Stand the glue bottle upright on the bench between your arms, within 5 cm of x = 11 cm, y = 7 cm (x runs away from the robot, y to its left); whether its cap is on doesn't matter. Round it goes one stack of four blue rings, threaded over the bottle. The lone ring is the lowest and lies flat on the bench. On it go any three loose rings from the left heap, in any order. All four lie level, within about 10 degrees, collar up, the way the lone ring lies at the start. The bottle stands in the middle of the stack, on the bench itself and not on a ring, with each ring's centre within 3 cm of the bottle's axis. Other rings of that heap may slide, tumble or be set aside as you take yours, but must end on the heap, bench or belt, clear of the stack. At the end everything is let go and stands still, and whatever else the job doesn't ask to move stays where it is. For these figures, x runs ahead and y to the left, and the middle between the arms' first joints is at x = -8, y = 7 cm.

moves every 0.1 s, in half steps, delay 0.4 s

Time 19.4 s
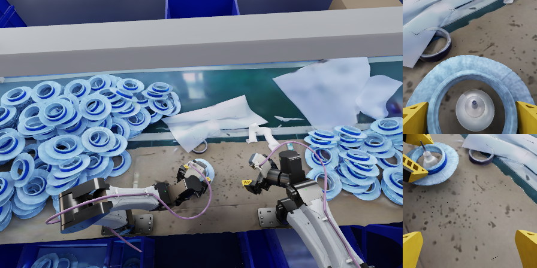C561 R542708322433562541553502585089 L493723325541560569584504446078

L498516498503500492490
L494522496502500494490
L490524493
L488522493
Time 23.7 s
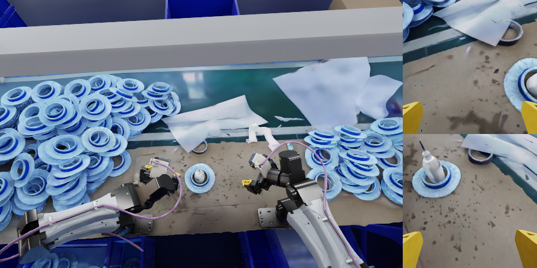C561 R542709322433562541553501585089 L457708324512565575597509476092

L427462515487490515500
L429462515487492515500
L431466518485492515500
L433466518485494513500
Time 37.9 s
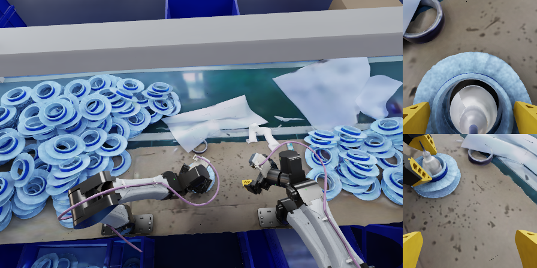C561 R542708322433562541553501585089 L493728325531580552584503446077

L500498502502500500517
L500498502500500500512
hold
hold
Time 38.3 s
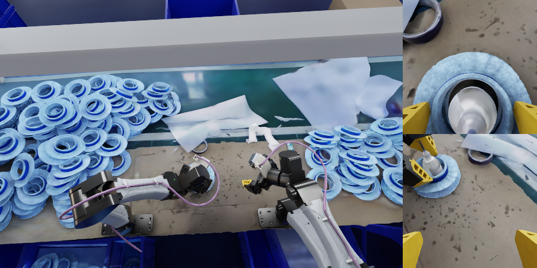C561 R542708322433562541553501585089 L493728325531579552584502446079

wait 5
L493484490
L487470479
L478448467
L471432458
L459428457
L448430461500492506500
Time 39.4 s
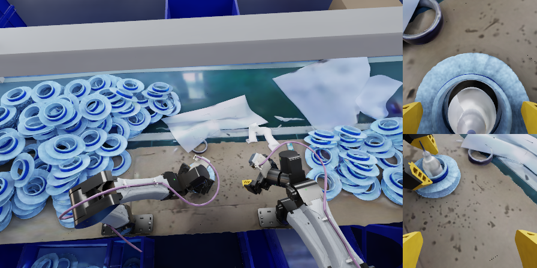C561 R542708322433562541553501585089 L493728325531579552584502446092

L438432472499488510500
L431432482499486510500
L420440495499482512500
L412448502499480514500
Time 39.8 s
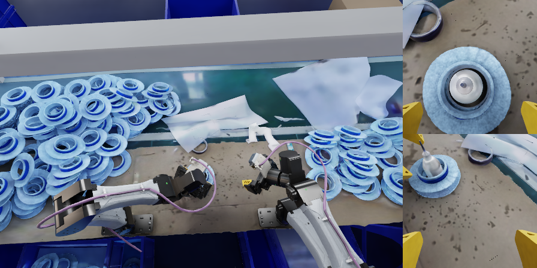C561 R542708322433562541553501585089 L491719319535579551583500444092

L405454510497480516500
L401456518497478516500
L401458520497478516500
L403458518497480516500
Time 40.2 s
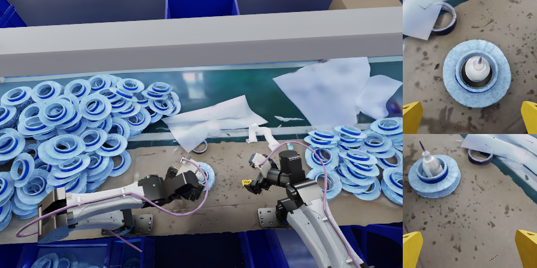C561 R542708322433562541553501585089 L483710315531580552585501447092

L405460514497484516500
L407458512495486516500
L409458508495488516500
L411460506493490516500
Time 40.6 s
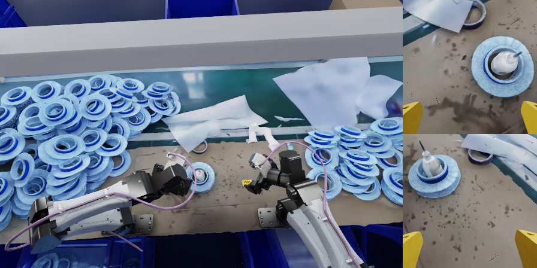C561 R542708322433562541553501585089 L470705318521582553591504458092

L412462504493490516500
L412462502493492514500
L414462500493492514500
L416462501493494512500
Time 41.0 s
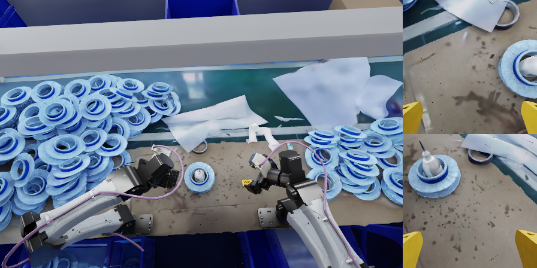C561 R542708322433562541553501585089 L457699323510583555595508469092

L418462501491496511500
L420462501491496511500
L424462499493498512500
L426464499493500512500
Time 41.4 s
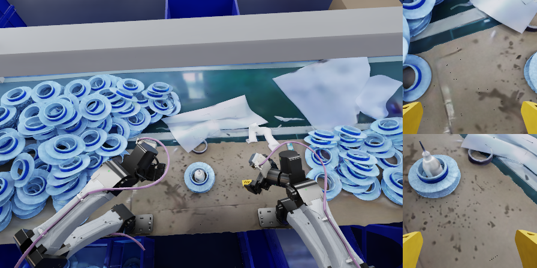C561 R542708322433562541553501585089 L443695326500585553597513479092

L428468499491500509500
L428468501491500509500
L432470504491500509500
L433470506492500507500
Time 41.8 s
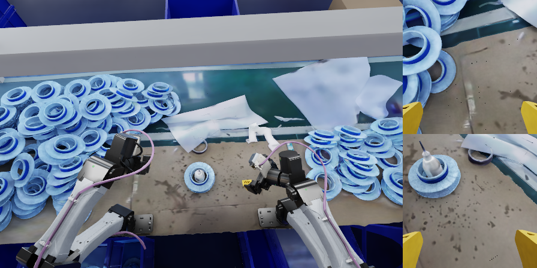C561 R542708322433562541553501585089 L430690329491585551598517489092

L433472508492500507500
L431472508493500508500
L433472510493502508500
L433468512498502506500
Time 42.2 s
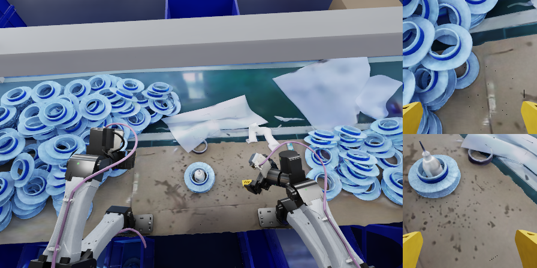C561 R542708322433562541553501585089 L416686331482585549598522497092

L433466516498500506500
L431470518500500506500
L431470520500500506500
L428468523501500508500
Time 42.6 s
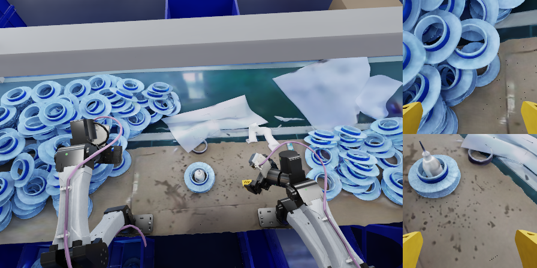C561 R542708322433562541553501585089 L403684333476587543597526502092

L426466527503500508500
L426464529505498508500
L422464531505498508500
L424466531507498508500
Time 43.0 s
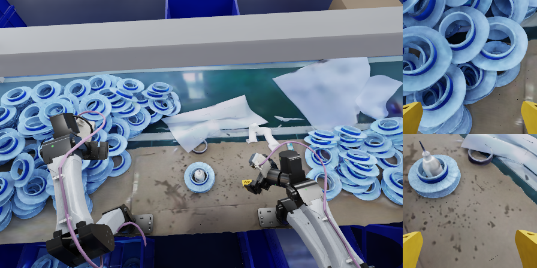C561 R542708322433562541553501585089 L391682334472588537596528507092

L446470527507500508500
L454472523508502507500
L459472521508502507500
L453472521508500507500
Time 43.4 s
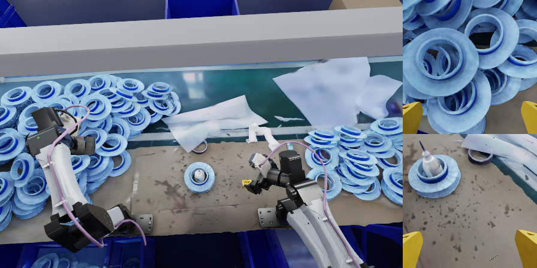C561 R542708322433562541553501585089 L379680337467588534595531511092

L459474519506500506500
L471476518506502506500
L475476516508502507500
L475476512506500506500
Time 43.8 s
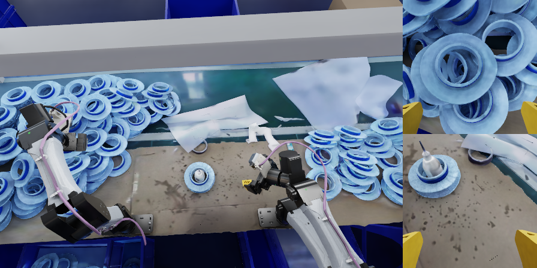C561 R542708322433562541553501585089 L371679339465588533594532513092

L471476512506500504500
L469476514506500506500
L471478510506500506500
L475480510506500504500
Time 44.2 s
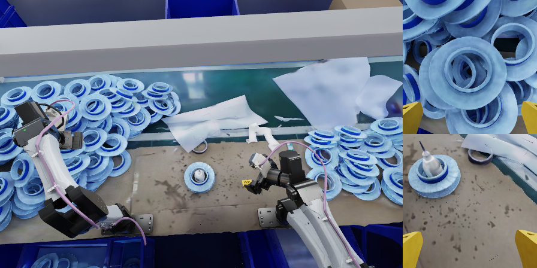C561 R542708322433562541553501585089 L368678340464588532593533514092

L479478511506500504500
L483478511506502504500
L487480509506502504500
L490480507506502504500
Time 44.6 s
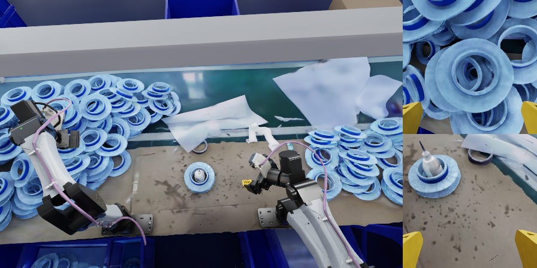C561 R542708322433562541553501585089 L365678341463587532593534515092

L490480507506502504500
L490482507506502504500
L492484507506502504500
L496492506
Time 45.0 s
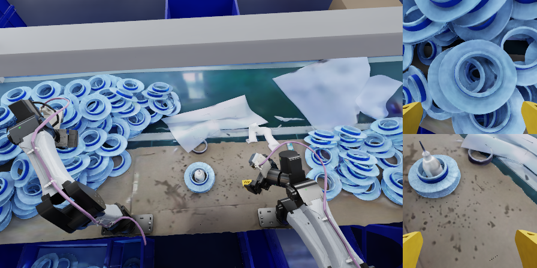C561 R542708322433562541553501585089 L364678341463587532593534515092

L498494504
L500496504
hold
hold
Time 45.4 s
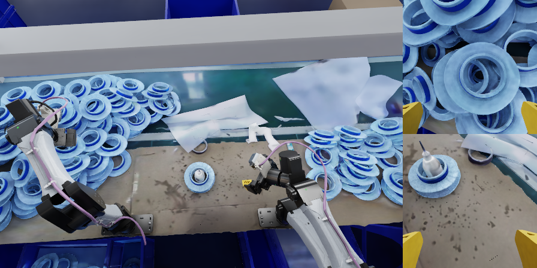C561 R542708322433562541553501585089 L363676342461586533592536516092

hold
hold
L500516500
L498532500
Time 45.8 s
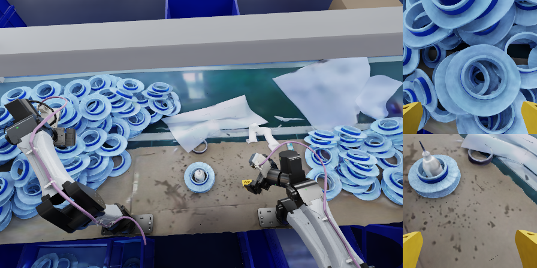C561 R542708322433562541553501585089 L362675342461586534592536515092

L498558500502500500500
L500578494502500500500
L501570492
L498546496508500505500
L498530500510500507500
L500528498508500505500
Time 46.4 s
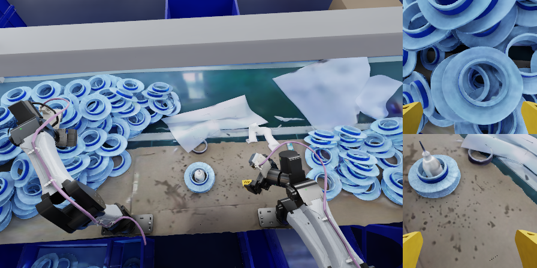C561 R542708322433562541553501585089 L362681343462586534592535515092

L500526502
L499524508
L497518516
L497520520
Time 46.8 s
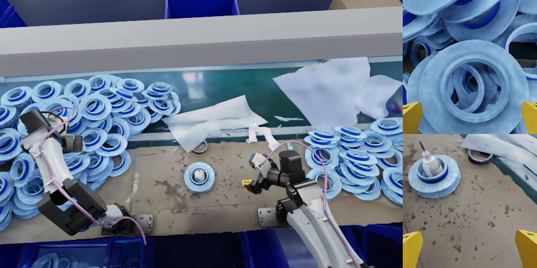C561 R542708322433562541553501585089 L361690343462585535592535516092

L498526524
L496524526
L499516518
L497510510
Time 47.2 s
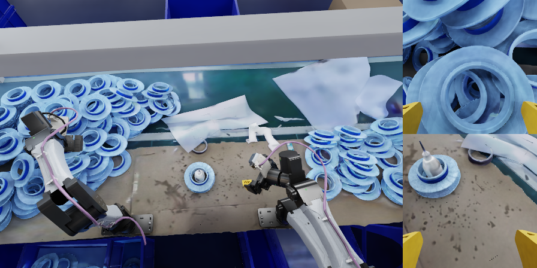C561 R542708322433562541553501585089 L360691345460583538592537517092

L498506504
L500508502
L504510498
L504512496
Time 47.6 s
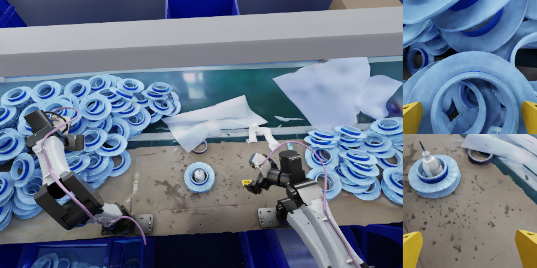C561 R542708322433562541553501585089 L359695348461585537592535515092

L504512496498498500476
L504512496496498500476
L506512494496498498487
L506512494496498498492
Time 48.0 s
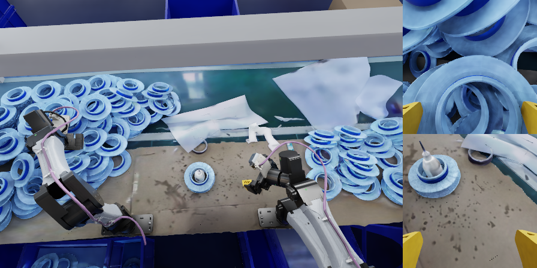C561 R542708322433562541553501585089 L358694348460584538592536516092

L506510496498498498492
L504510494496498498492
L512496497
L518480501
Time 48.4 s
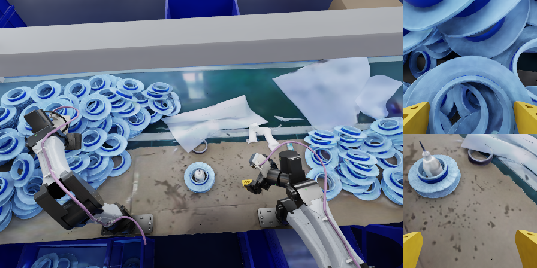C561 R542708322433562541553501585089 L358694349460584538592536516077

L526466502
L528448500
L535432492
L545426483
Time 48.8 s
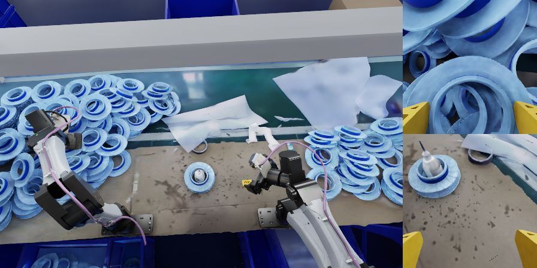C561 R542708322433562541553501585089 L359695349460584538592536517077

L548430473
L546430469
L528440474
L513454479
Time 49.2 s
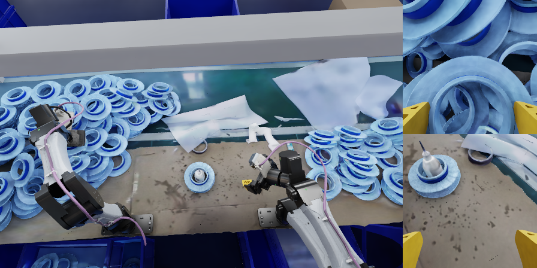C561 R542708322433562541553501585089 L364692351462585536592535515077

L503464484
L501464488
L501464490504500504490
L501464492504500504490
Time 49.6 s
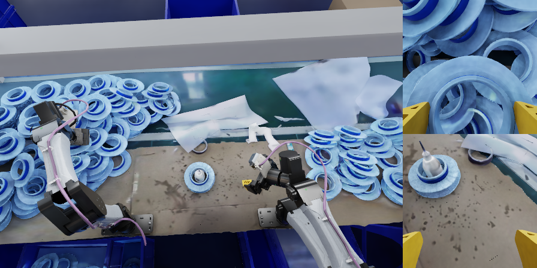C561 R542708322433562541553501585089 L370687349462585536593535515077

L501466492504500504490
L500476494
L498490496
L498502496
